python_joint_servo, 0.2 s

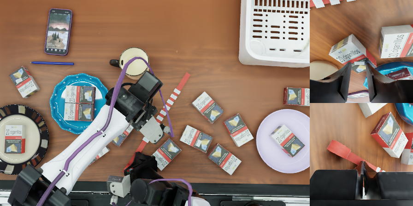R joints 72 101 39 20 9 -35, 171 54 18, 38 64 -66, 86 1 50, 0. L joints -39 122 92 -59 0 94, 339 76 41, 0 -2 -100, -74 68 -1, 30. Camera 278 -22 844, 8 2 -100, 0 -100 -2
right.servo_j([1.249, 1.761, 0.677, 0.355, 0.160, -0.605])
right.gripper.move(0.000)
left.servo_j([-0.674, 2.123, 1.606, -1.037, 0.008, 1.639])
left.gripper.move(0.030)

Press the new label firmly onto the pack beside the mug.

right.gripper.move(0.001)
left.servo_j([-0.676, 2.100, 1.600, -1.026, 0.005, 1.638])
